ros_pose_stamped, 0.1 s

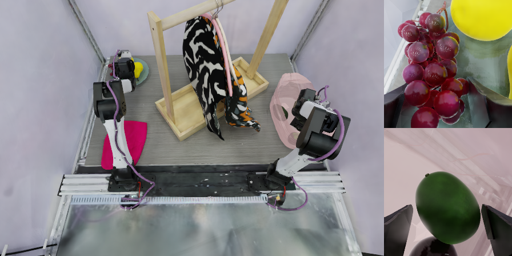R 223 -515 44, -2 -70 -72, -73 -48 48, 86. L 592 431 51, 80 47 -38, 36 -88 -33, 53. Camera -193 33 902, 46 1 -89, 0 -100 -1
right_pose: {position: {x: 0.2225, y: -0.5153, z: 0.0445}, orientation: {x: 0.849, y: -0.371, z: 0.143, w: 0.348}}
right_gripper: {position: 0.0860}
left_pose: {position: {x: 0.5921, y: 0.4311, z: 0.0515}, orientation: {x: -0.827, y: -0.070, z: -0.503, w: 0.240}}
left_gripper: {position: 0.0525}

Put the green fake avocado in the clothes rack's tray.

right_pose: {position: {x: 0.2245, y: -0.5164, z: 0.0445}, orientation: {x: 0.850, y: -0.368, z: 0.144, w: 0.347}}
right_gripper: {position: 0.0855}
left_gripper: {position: 0.0124}
